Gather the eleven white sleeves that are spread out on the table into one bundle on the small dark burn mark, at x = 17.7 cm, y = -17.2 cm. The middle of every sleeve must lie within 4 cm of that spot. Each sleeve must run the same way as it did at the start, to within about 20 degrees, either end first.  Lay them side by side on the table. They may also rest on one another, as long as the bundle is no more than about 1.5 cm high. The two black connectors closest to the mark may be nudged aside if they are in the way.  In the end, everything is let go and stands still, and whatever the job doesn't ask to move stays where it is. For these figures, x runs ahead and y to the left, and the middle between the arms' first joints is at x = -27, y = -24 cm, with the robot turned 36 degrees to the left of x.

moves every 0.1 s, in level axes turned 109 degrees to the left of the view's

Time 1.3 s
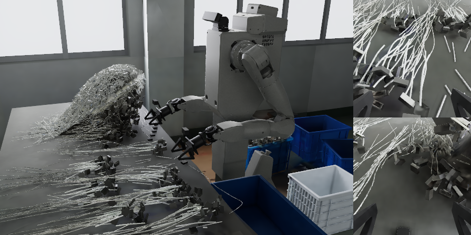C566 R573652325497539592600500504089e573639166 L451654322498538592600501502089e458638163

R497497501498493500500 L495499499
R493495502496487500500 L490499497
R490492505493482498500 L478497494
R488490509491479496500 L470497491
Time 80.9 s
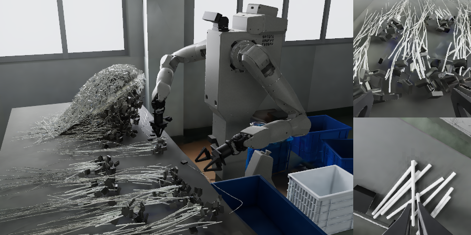C566 R568679307500600499411500455009e655584256 L403646310498538593600502501089e437632156

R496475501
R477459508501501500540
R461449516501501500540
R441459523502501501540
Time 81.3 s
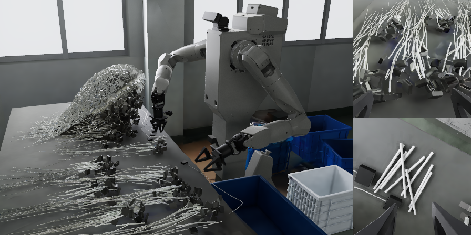C566 R560665310502600499409501458047e652583262 L403646310498538593600502501089e437632156

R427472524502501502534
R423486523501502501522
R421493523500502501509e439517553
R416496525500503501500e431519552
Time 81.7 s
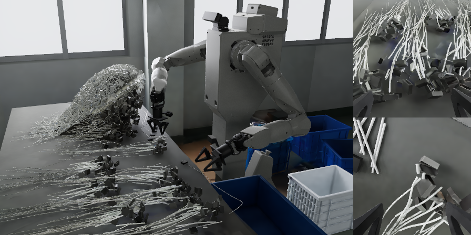C566 R537660317500600500408500460075e637587279 L403646310498538593600502501089e437632156

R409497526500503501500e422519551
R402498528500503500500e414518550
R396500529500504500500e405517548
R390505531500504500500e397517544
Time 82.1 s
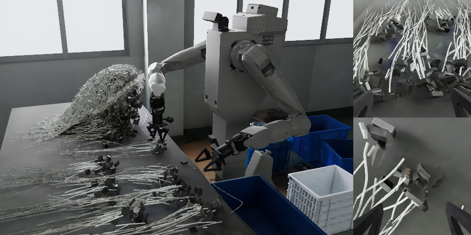C566 R517661324500600499407500463075e618592290 L403646310498538593600502501089e437632156

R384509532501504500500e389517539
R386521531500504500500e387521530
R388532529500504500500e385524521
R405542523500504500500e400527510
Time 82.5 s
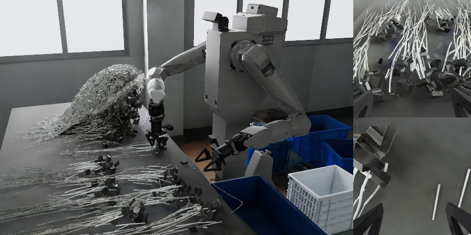C566 R496665332501600500406501466075e598596297 L403646310498538593600502501089e437632156

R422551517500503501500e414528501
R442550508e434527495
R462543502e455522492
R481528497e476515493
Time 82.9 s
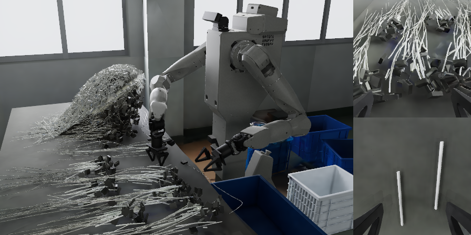C566 R478678335498600500405498469075e579603297 L403646310498538593600502501089e437632156

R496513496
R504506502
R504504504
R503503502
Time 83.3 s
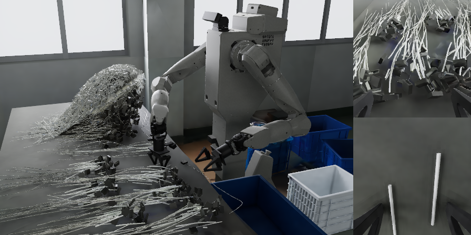C566 R478682334499600499405499469075e577605296 L403646310498538593600502501089e437632156

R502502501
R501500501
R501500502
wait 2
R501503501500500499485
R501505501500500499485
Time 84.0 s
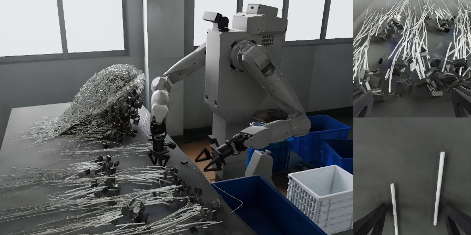C566 R479682335500600500405500468064e577605296 L403646310498538593600502501089e437632156

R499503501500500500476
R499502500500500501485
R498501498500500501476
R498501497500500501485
